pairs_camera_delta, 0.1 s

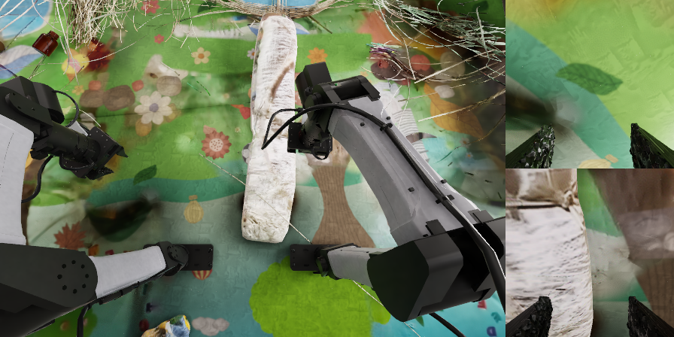R 134 -55 551, 0 22 98, 100 10 -2, 51. L -354 -17 519, 2 23 97, 61 -77 17, 52. Camera 635, 1 -18 -98

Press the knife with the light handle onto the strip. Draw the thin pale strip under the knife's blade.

R: position x=+76 y=-1 z=-3 rotation rx=+1.5 ry=+2.2 rz=+11.4 grip=+5 | L: position x=+64 y=-2 z=+6 rotation rx=+2.5 ry=-1.3 rz=+0.0 grip=-1
